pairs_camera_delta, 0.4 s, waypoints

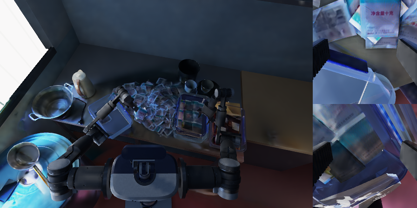R 357 125 1342, -4 57 82, 69 61 -38, 74. L -195 42 1446, 13 41 90, 85 43 -31, 73. Camera 1410, 2 -51 -86

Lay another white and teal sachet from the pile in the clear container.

R: position x=+2 y=+1 z=+0 rotation rx=-0.1 ry=+0.0 rz=+0.0 | L: position x=+54 y=+13 z=+44 rotation rx=+0.8 ry=+1.0 rz=-2.9 grip=+2
